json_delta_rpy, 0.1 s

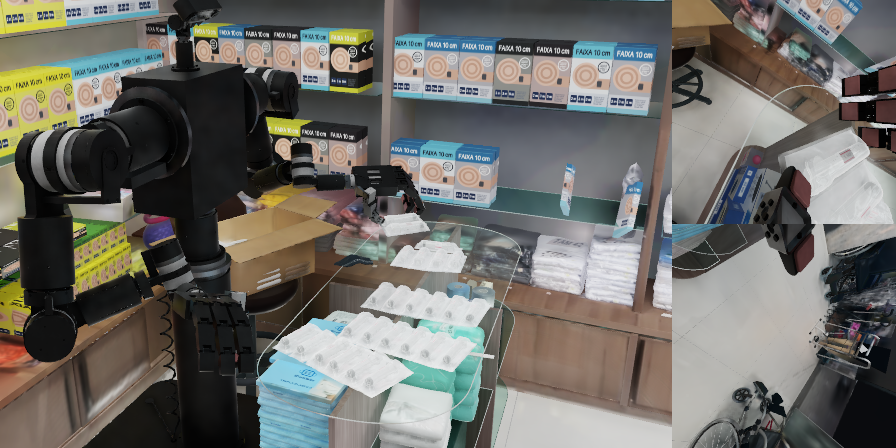R 357 -491 108, 94 -3 -35, -2 -100 3, 117, tips -37 84 167, 68 210 227, 66 238 202, 64 257 170. L 386 542 88, 71 -24 -66, -29 -96 4, 83, tips -33 -94 158, 14 -193 196, -14 -203 163, -13 -221 132. Camera 995 -1610 873, -32 88 -34, 94 35 0

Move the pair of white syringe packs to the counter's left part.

{"left": {"position": {"x": 0.9, "y": 22.3, "z": -5.8}, "rotation": {"roll": -0.2, "pitch": 0.0, "yaw": 2.7}, "grip": 0.67}}
